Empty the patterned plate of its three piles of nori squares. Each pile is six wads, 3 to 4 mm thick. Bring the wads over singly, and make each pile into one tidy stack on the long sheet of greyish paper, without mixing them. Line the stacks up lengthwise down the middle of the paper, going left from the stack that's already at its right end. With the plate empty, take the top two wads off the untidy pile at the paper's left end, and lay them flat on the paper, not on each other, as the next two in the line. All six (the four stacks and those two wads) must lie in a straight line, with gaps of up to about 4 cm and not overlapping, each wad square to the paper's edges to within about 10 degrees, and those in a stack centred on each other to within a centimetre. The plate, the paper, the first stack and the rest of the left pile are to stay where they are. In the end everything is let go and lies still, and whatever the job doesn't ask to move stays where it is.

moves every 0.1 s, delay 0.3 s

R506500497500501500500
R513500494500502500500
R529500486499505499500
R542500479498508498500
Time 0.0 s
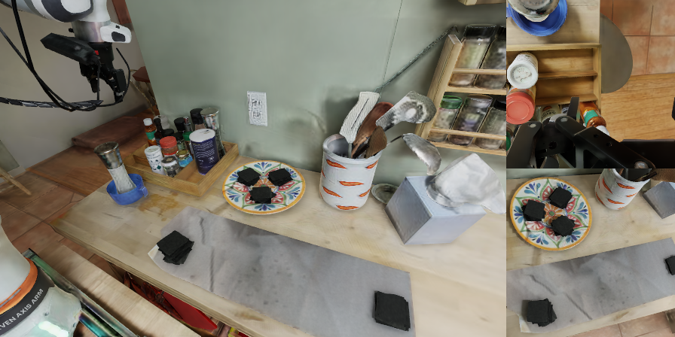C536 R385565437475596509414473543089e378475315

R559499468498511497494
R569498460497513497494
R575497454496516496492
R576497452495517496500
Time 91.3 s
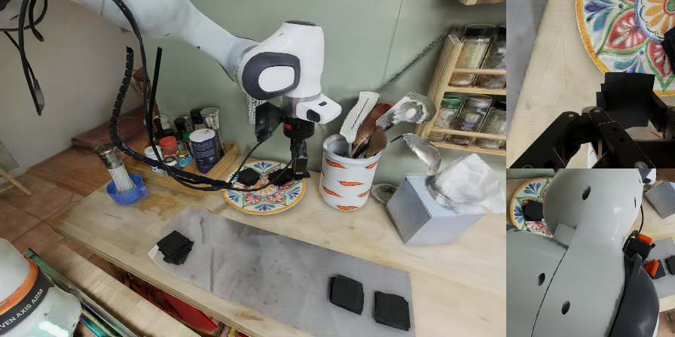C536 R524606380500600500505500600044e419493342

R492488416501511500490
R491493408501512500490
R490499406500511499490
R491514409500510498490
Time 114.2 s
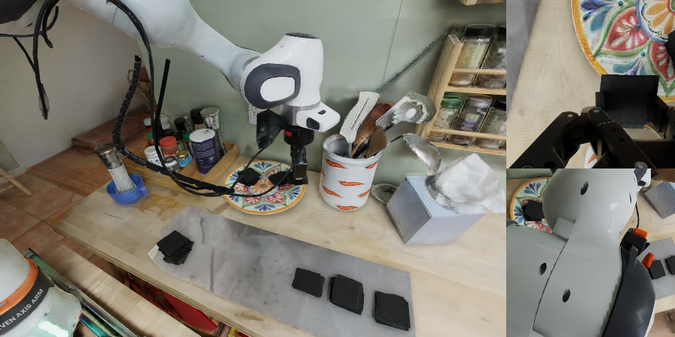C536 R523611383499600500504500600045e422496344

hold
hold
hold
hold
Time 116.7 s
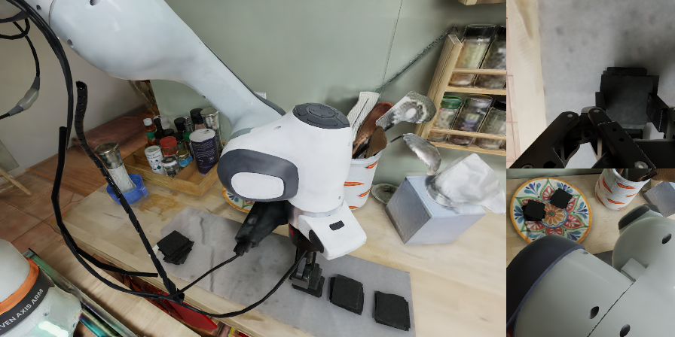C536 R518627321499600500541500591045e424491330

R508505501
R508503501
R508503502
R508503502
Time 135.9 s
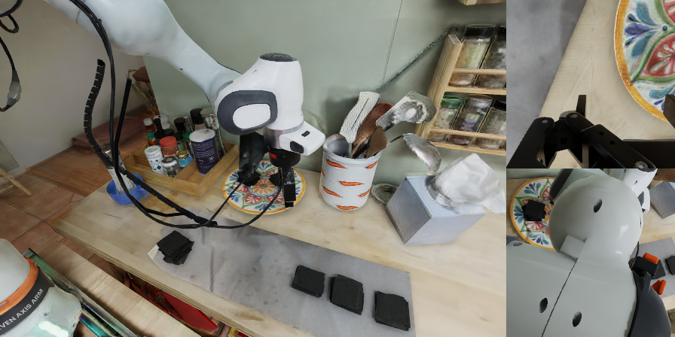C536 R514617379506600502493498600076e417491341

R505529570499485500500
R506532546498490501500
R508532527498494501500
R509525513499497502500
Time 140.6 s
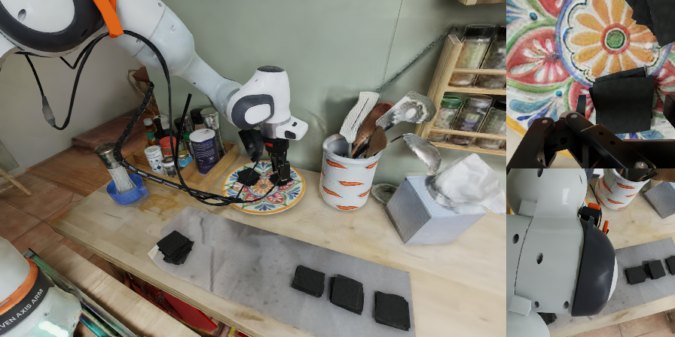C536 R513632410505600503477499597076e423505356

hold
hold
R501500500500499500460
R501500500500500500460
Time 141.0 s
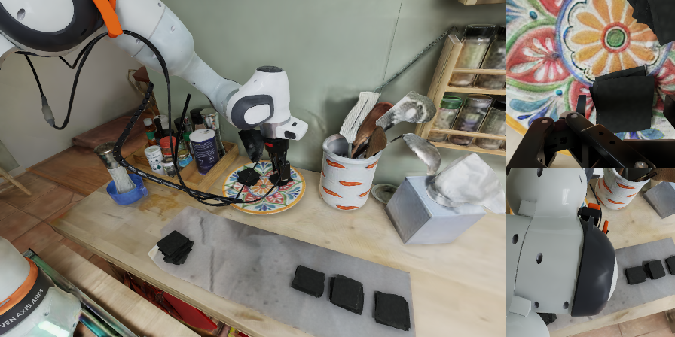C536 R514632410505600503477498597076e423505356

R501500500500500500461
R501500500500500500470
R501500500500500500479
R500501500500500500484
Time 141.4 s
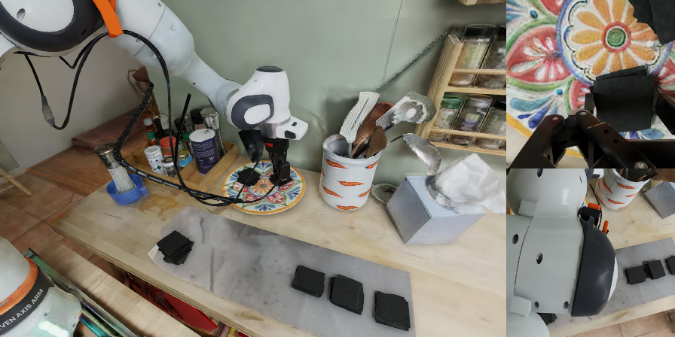C536 R514632410506600503477499597055e423505356

R500501500500500500484
R500501500500500500484
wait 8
R500498500
R500496500
R500489500500501500490
R500483500500502500490
R501472494500509501490
R500463488500515503490
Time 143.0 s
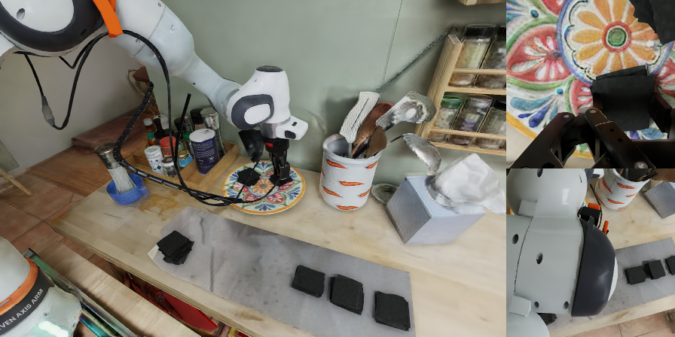C536 R514631410506600502477499597050e423504356

R500460465499522505490
R499460446499527505490
R498469435499530506490
R495477433499530506490
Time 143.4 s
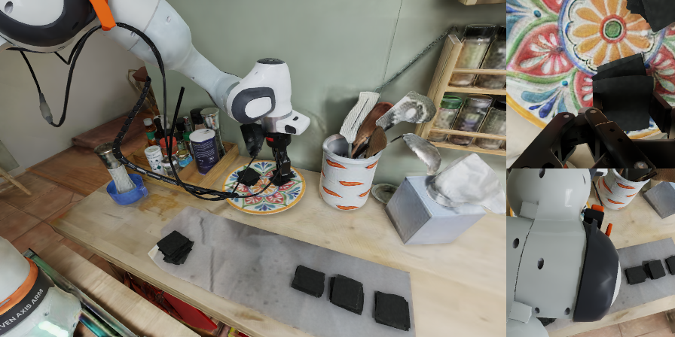C536 R516624407506600502490498599050e421501353

R492486447500525506490
R490491463501520505490
R489494482501512504490
R490496494502507504490
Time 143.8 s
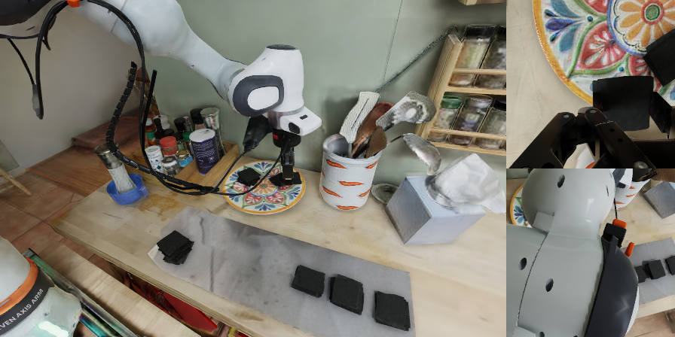C536 R519617387504600499519500598050e419496348

R491496501502503503490
R492496503502502503490
R493495503502501503490
R493495504502501503490
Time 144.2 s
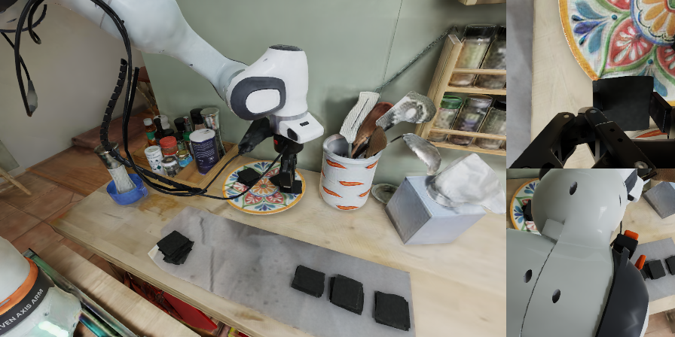C536 R518616381502600498529501596050e418494345

R494495503
R496496503
R498497502
R500499500
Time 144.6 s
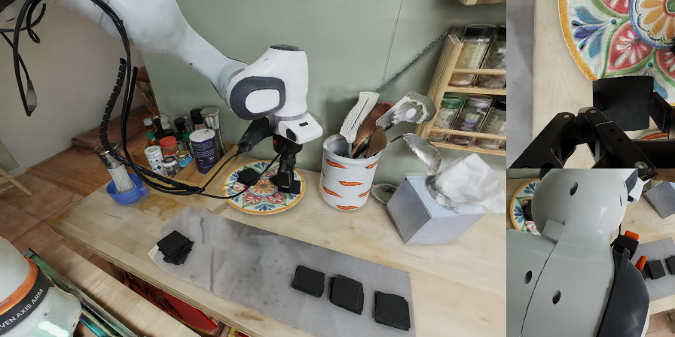C536 R516616382500600500530500595050e418493345

hold
R501501499
R501501500
R501502500
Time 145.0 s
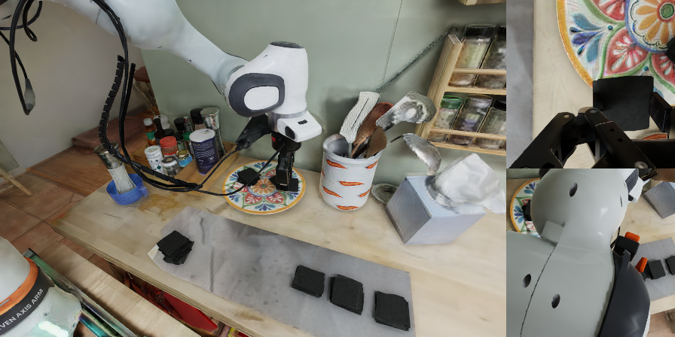C536 R516615382500600500531500595050e417493344

R501502500
R501502500
R501502500
R501502500
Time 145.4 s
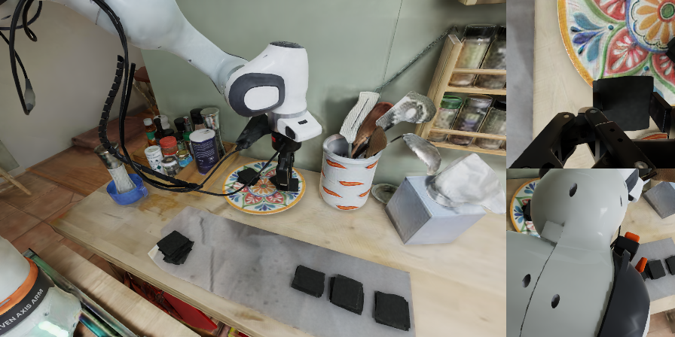C536 R516615382500600500530500595050e417493344

R501502500
R502500493
R502498486
R504494470500502500490
R504491457
R504487440501504500490
R503484428501504500490
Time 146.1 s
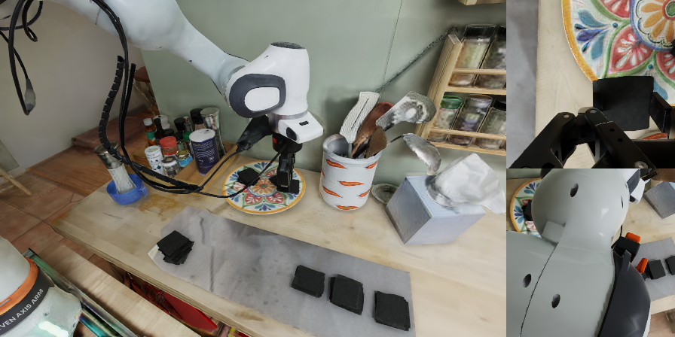C536 R517615379500600500530501595050e418492343

R502484419501505499490
R500486416501504499490
R500494416501504499490
R501502418501503498490
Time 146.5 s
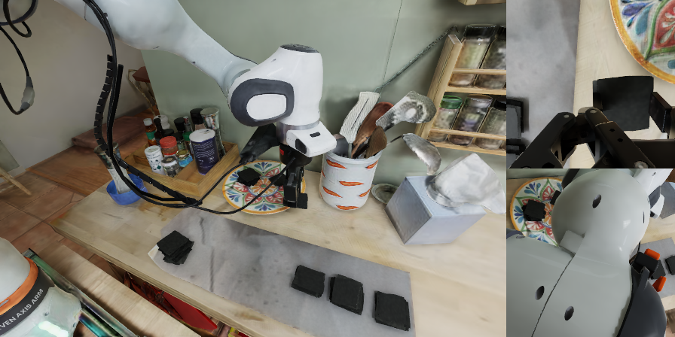C536 R519613359499600499535501594050e418490338

R502516428500503498490
R502529439500502498490
R502535461
R504539478
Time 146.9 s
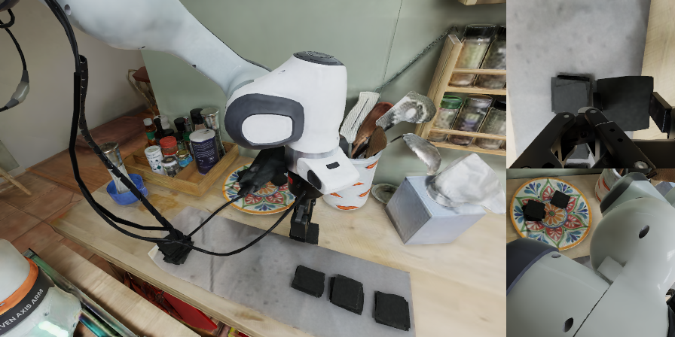C536 R519613332498600500539501592050e418488331

R506535492
R507530500
R507521502
R507514502
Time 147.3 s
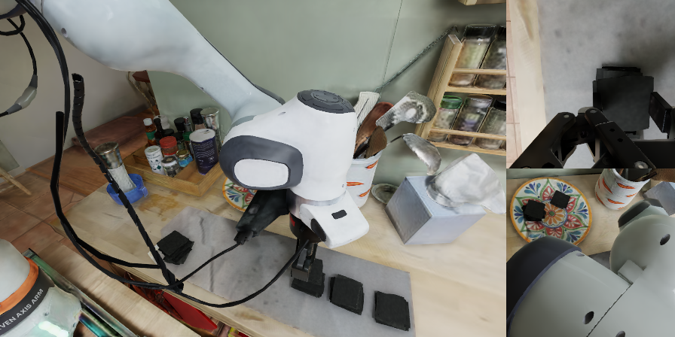C536 R518624321498600500540501591050e423490330

R508507501
R508503501501501497490
R508501501501501497490
R508501501
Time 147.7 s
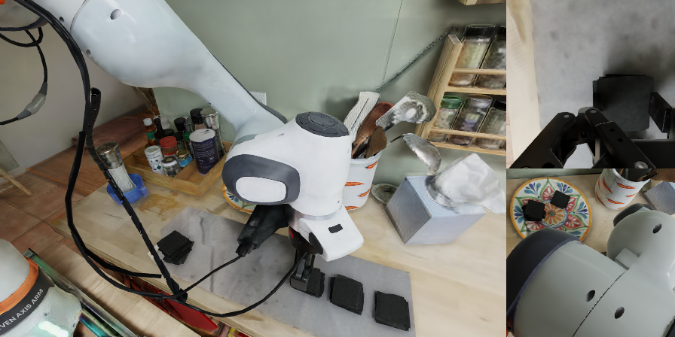C536 R518629322497600499540502592050e425492332

R507501501
R507501501
R505501501501500498526
R504500500500500499526
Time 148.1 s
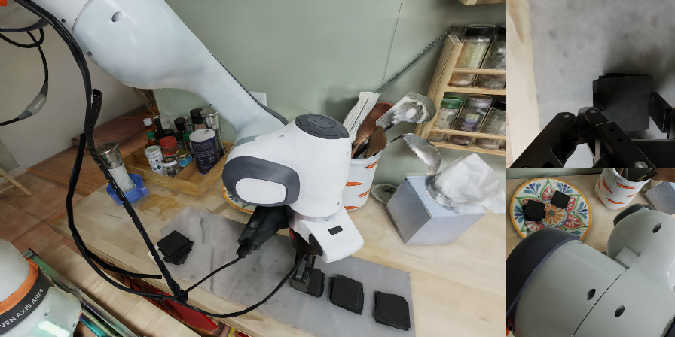C536 R519629322499600500541501591050e425492332

R502500500500500500526
R501499500500500500524
R501499501500500500515
R501499500500500500506
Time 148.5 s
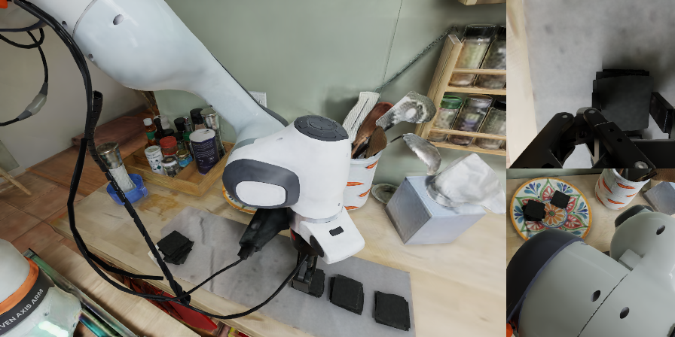C536 R519629322500600500541500591061e426492331

hold
hold
hold
hold
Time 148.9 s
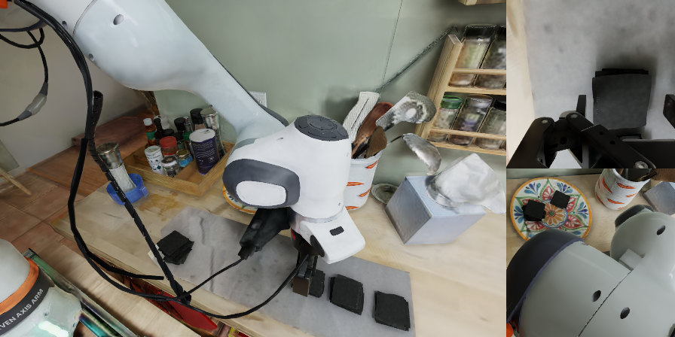C536 R520629322500600500541500591076e425492331

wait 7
R500493501
R500486502
R497477519500496500500
R494470534500493500500
R490470559500486500500
R486474577499482500500
R484482588499476499500
R484488591499472499500
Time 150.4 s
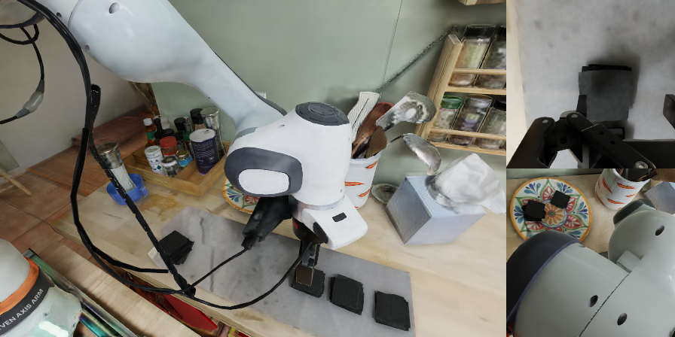C536 R521623329501600501534499594076e423491332

R485494589498468498500
R488497586498465498500
R490500584498465498500
R493504584498465498500
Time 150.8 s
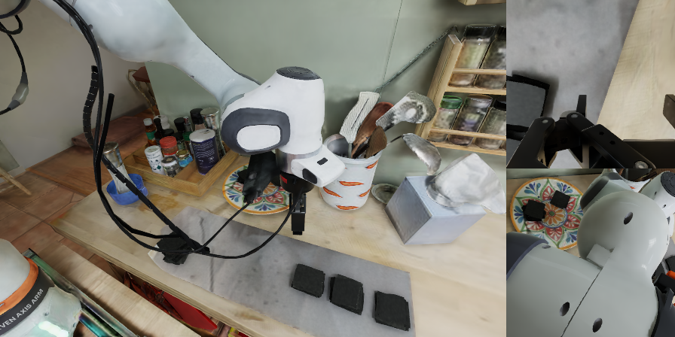C536 R518619359503600502507498600076e419490336

R495511584497467498500
R496516584497470498500
R497524574497476498500
R499530564497481499500
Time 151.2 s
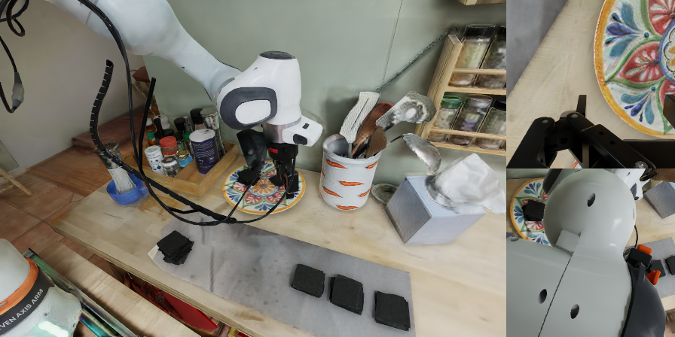C536 R514618390505600504468497595076e418493344

R502532540497488499500
R505531521497493499500
R506523508497496499500
R506515503498498498500
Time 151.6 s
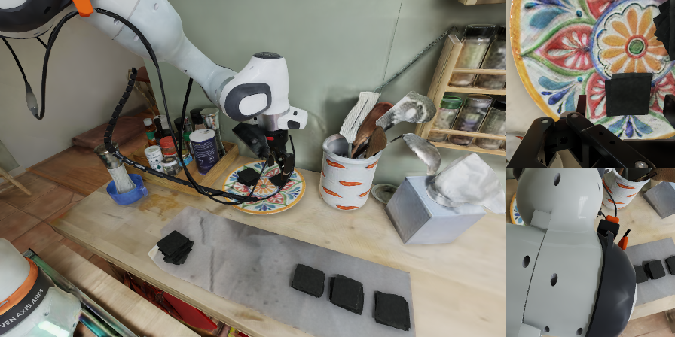C536 R512625408505600505452498588076e421499350

R505509503
R504506502
R504505502
R503504502
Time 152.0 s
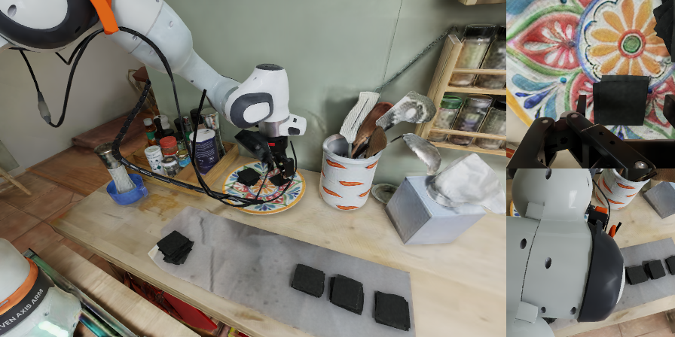C536 R512631409504600503451499587076e423503354

R503504502
R503504502
R503504502
R503504502
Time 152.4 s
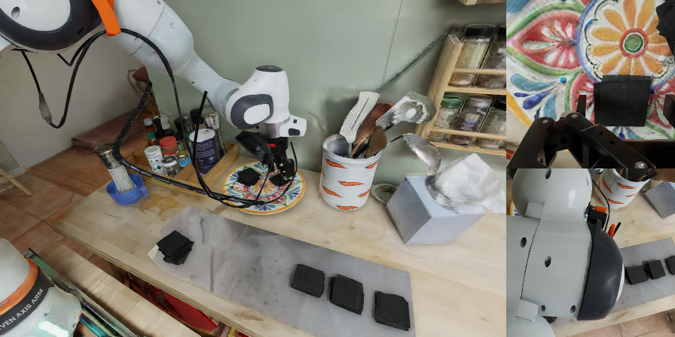C536 R513631409505600503451499587076e424504354

R502504502
R501503502
R500502501
hold
hold
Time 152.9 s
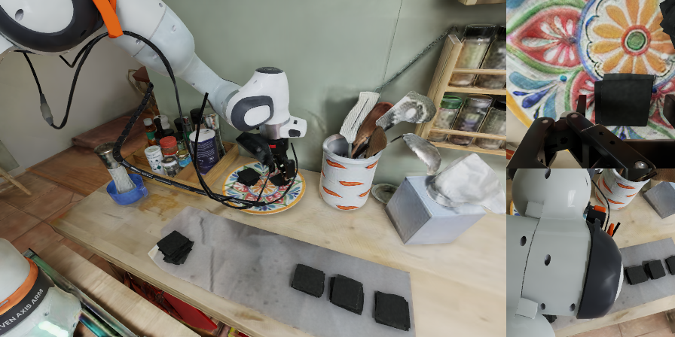C536 R513632409506600503450500587076e424505355

hold
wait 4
R500499499500500500460
R500500499500500500460
R500500500500500500461
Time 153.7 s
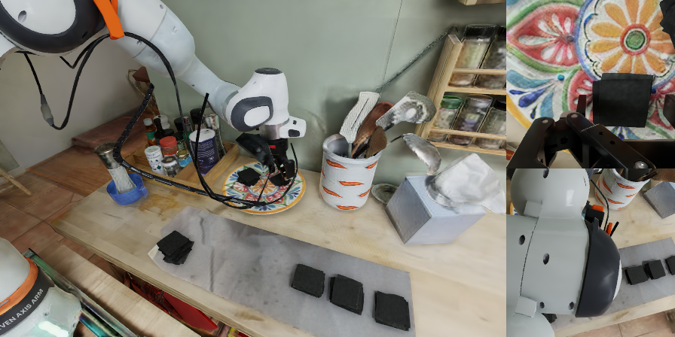C536 R513633410506600503450501586074e424505355

R499500500500500501471
R499500500500500501480
R498501500500500501489
R497499500500500501489
